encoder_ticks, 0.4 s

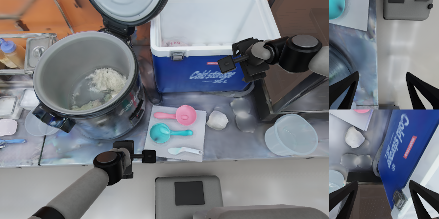R joints -97 43 -85 -103 14 33 -56, 476 -99 361, 27 2 -96, 92 27 27, 84. L joints -85 93 -115 -126 -4 23 -44, 202 311 181, 0 1 -100, -100 0 0, 78. Camera 94 183 900, 40 -2 -92, -4 -100 1
950,2535,1078,875,2206,2424,1408,84,1078,3110,739,611,1998,2307,1546,78

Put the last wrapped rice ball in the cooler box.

1084,2492,1005,898,2173,2428,1478,84,1078,3110,739,611,1998,2307,1546,80
